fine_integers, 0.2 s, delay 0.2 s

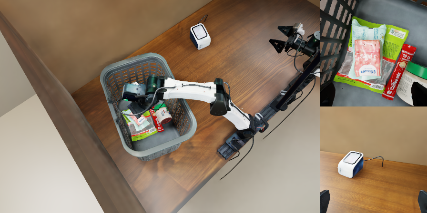R 241 -209 202, 97 23 -1, 23 -97 4, 101. L 368 578 194, 34 4 -94, 3 -100 -3, 80. Camera -71 844 1190, 35 -30 -89, -65 -76 0
24140,-20870,20186,-21184,-2894,-21112,10080,36843,57808,19368,-30567,-369,-5334,7977

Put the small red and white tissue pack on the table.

24140,-20869,20199,-21179,-2891,-21115,10080,38038,58657,13001,-30429,-534,-2944,7968
